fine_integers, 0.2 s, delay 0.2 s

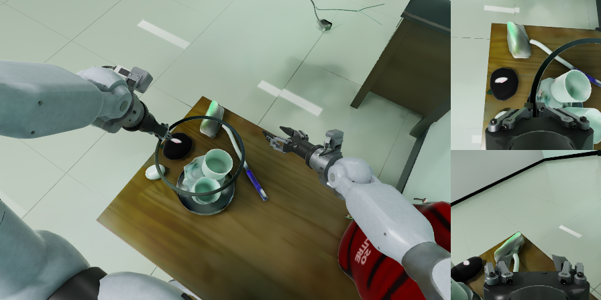R 630 114 154, 31 84 -44, 82 -47 -32, 70. L 395 321 252, 33 -10 -94, 4 -99 12, 5. Camera 132 -36 980, 38 25 -89, 55 -83 0
62956,11354,15416,-19761,-8910,-9505,7046,39477,32146,25156,29893,875,5067,523

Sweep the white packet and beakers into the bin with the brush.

62972,11366,15438,-19768,-8908,-9507,7200,39489,32056,24220,29874,855,5101,0
